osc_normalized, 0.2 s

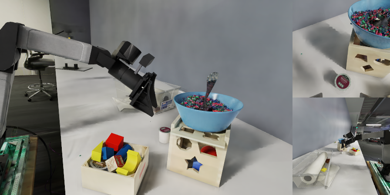R 503 -93 115, 68 -52 -52, -61 -79 -1, 74. Camera 213 -621 361, 42 85 -32, 90 -43 5

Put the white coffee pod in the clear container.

[0.000, -0.005, -0.009, 0.010, 0.007, 0.001, -1.00]
